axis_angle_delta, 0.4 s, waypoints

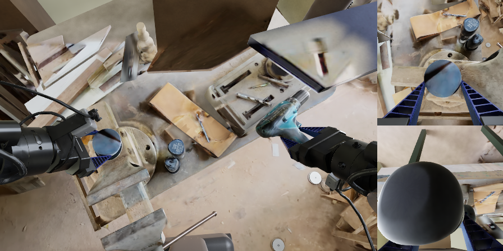R 366 -333 114, 49 22 -84, -40 92 0, 57. L 370 162 160, 24 -47 -85, -90 -44 -1, 69. Camera 237 -43 729, 28 -2 -96, -8 -100 0

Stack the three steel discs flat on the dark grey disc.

right position: 0.0 0.0 0.0; gripper: 1.6
left position: -0.3 0.4 -1.8; rotation: 0.04 0.50 -0.86 0.5; gripper: 2.8
